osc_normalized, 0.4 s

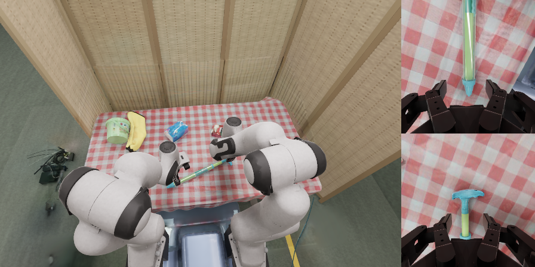R 418 -172 94, 0 0 -100, -90 -43 0, 52. L 292 120 87, 0 0 -100, -90 -43 0, 63. Camera -159 10 1164, 57 -3 -82, -3 -100 2

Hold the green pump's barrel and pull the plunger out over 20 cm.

[0.021, 0.022, -0.099, 0.004, 0.001, 0.025, -0.23, -0.009, -0.039, -0.081, -0.001, 0.000, 0.022, -0.48]
